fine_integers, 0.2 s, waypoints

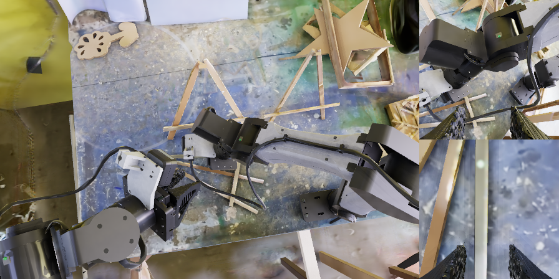R 175 -8 21, 6 32 -95, 99 -12 2, 35. L 91 48 303, 38 -75 -54, -64 -64 43, 37. Camera 52 16 820, 20 -3 -98, -15 -99 0
17468,-790,2146,-21768,-19322,-3824,3484,9051,4840,30255,21891,-6278,8477,3748

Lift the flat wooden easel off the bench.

16791,-1742,1335,-21851,-19331,-3342,3426,9051,4841,30246,21893,-6279,8476,3780
